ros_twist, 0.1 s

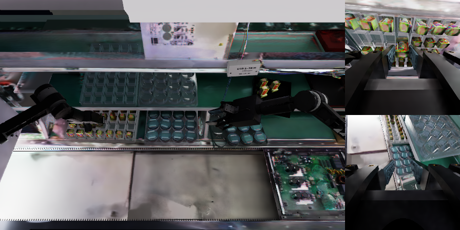R 516 -215 268, 29 61 -74, 95 -26 16, 38. L 582 295 121, 42 2 -91, -3 100 1, 30. Camera 58 -63 1016, 53 0 -85, 0 -100 0

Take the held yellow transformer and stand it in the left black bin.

right_twist: {linear: {x: -0.306, y: 0.235, z: 0.049}, angular: {x: -0.18, y: -0.22, z: 1.36}}
right_gripper: {position: 0.040}
left_twist: {linear: {x: 0.000, y: 0.000, z: 0.000}, angular: {x: 0.00, y: 0.00, z: 0.00}}
left_gripper: {position: 0.028}
